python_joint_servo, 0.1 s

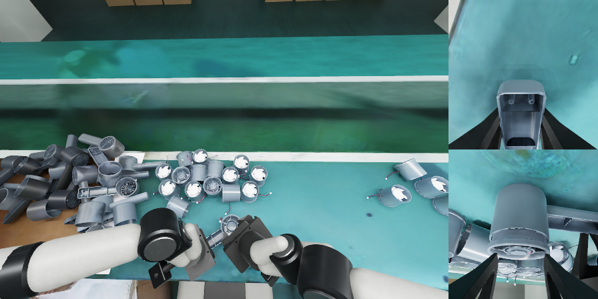R joints -48 58 -88 -128 -115 -26 -29, 304 -35 83, 40 38 -84, -68 73 0, 43. L joints -41 42 -77 -116 -106 -65 -34, 257 57 22, 5 -6 -100, 84 54 1, 32. Camera 259 -25 581, 50 4 -87, 2 -100 -3
right.servo_j([-0.837, 1.014, -1.529, -2.225, -2.011, -0.455, -0.514])
right.gripper.move(0.043)
left.servo_j([-0.721, 0.727, -1.351, -2.029, -1.843, -1.141, -0.595])
left.gripper.move(0.032)

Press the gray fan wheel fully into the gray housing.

right.servo_j([-0.823, 0.996, -1.531, -2.200, -2.032, -0.439, -0.510])
right.gripper.move(0.044)
left.gripper.move(0.020)
